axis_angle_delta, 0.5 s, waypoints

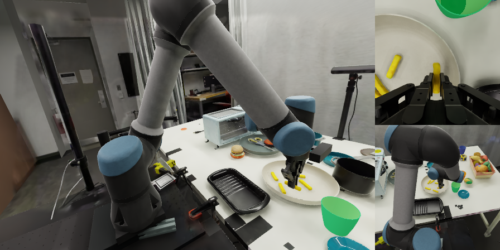R 509 -182 69, -1 0 -100, -100 -9 1, 10. Camera 9 -432 478, 41 86 -30, 87 -47 -14

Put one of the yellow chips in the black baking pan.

position: -14.8 7.4 -0.2; rotation: -0.01 -0.01 -1.00 23.3; gripper: 0.0
